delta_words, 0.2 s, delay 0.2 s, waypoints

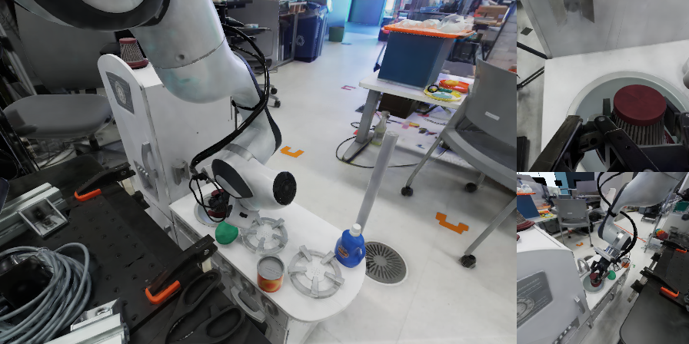R -110 546 608, -51 62 60, 77 0 64, 52. Camera 595, 2 59 81, 100 -3 0

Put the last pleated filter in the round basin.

R left 2 down 30 away 9 tipnear 3 tipleft 2 close 40
